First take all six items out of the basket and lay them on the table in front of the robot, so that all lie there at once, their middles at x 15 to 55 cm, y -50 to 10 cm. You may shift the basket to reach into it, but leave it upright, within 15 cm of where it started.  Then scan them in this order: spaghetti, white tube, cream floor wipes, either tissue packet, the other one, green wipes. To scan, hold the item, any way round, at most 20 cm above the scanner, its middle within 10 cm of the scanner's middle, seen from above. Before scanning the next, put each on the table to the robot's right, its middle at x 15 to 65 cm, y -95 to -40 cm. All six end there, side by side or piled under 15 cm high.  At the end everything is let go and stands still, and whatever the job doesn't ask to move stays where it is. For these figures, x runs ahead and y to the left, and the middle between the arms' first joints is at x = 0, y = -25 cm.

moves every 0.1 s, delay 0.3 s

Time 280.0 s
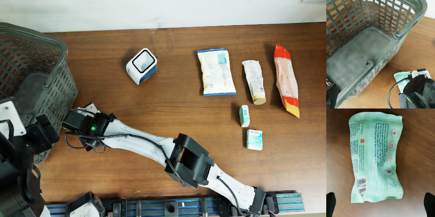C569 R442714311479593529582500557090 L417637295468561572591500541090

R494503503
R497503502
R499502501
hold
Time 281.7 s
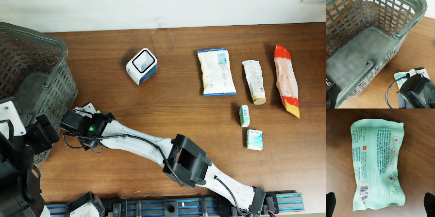C569 R440714312479592532582499557090 L417637295468561572591500541090

R491513510
R492502510502500503500
R493501509502500503500
R496502509
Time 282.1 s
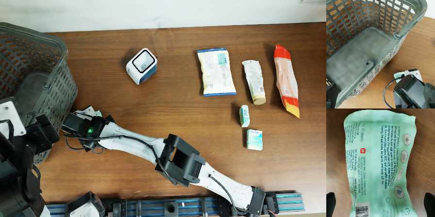C569 R438725313481593531582498557090 L417637295468561572591500541090

R497505508
R498507508
R497506509
R496504510
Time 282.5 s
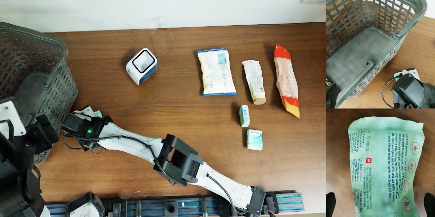C569 R436727314479592532582498558090 L417637295468561572591500541090

R496502510
R498500509
R500500509
R500500508
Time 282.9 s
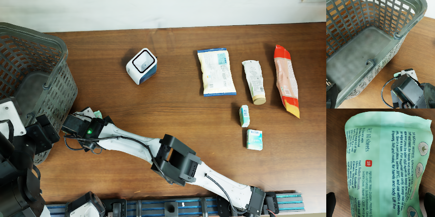C569 R435729314479592532581498558090 L417637295468561572591500541090

R500500508
R500500508
R500500508
R501500506500501500460
R501500503500501500460
